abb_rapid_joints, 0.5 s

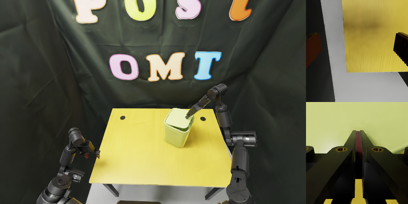R joints -27 46 92 -82 62 121 -4, 610 -288 350, 27 22 -94, 62 -79 0, 0. L joints 51 72 -96 -112 -48 142 -49, 369 459 127, -2 -2 -100, -1 -100 2, 86. Camera -84 -62 1216, 70 4 -71, 3 -100 -3
T_ROB_R: MoveAbsJ [-26.6,45.6,91.8,-81.6,62.1,121.1,-4.2], vmax, fine, tool0;
T_ROB_R: g_MoveTo 0.0;
T_ROB_L: MoveAbsJ [51.5,72.4,-95.9,-112.4,-48.4,141.5,-49.2], vmax, fine, tool0;
T_ROB_L: g_MoveTo 85.6;

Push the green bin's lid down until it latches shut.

T_ROB_R: MoveAbsJ [-27.7,46.0,89.7,-79.6,61.2,121.4,-5.6], vmax, fine, tool0;
T_ROB_L: MoveAbsJ [51.2,72.5,-95.6,-112.2,-48.4,141.5,-49.3], vmax, fine, tool0;
